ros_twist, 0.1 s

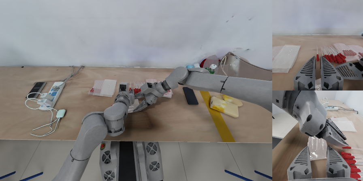R 328 -88 20, -1 72 -69, 100 1 0, 81. L 429 -71 49, 76 -19 -62, -23 -97 1, 23. Base. Camera 79 -75 566, 55 -7 -83, -16 -99 -2

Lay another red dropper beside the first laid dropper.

right_twist: {linear: {x: 0.000, y: 0.000, z: 0.000}, angular: {x: 0.00, y: 0.00, z: 0.00}}
right_gripper: {position: 0.078}
left_twist: {linear: {x: -0.108, y: 0.078, z: 0.028}, angular: {x: -0.15, y: 0.09, z: -1.02}}
left_gripper: {position: 0.028}
cmd_vel: {linear: {x: 0.000, y: 0.000}, angular: {z: 0.00}}
